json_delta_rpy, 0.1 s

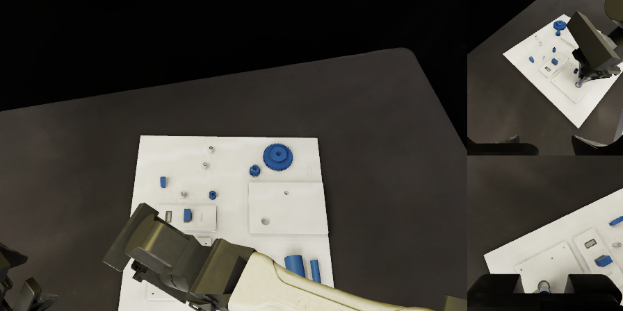R 279 64 62, 36 39 -85, 75 -66 1, 13. L 298 252 170, 38 -62 -69, -86 -52 0, 74. Camera 141 20 744, 44 -14 -89, -25 -97 3

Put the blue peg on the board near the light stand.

{"right": {"position": {"x": -0.4, "y": -0.1, "z": -1.4}, "grip": 0.00}}
